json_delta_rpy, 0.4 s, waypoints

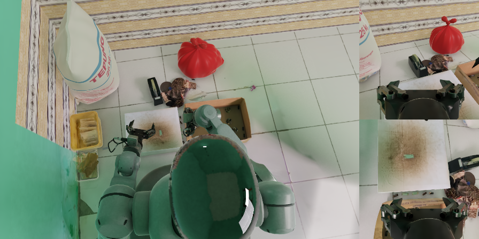R 423 5 182, 19 27 -94, 97 7 22, 97. L 412 212 246, 79 -13 -60, -17 -99 -1, 97. Camera 12 58 1509, 31 -2 -95, -2 -100 2

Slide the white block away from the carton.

{"right": {"position": {"x": 1.2, "y": 5.5, "z": -3.9}, "rotation": {"roll": -0.9, "pitch": 0.4, "yaw": 2.2}}}
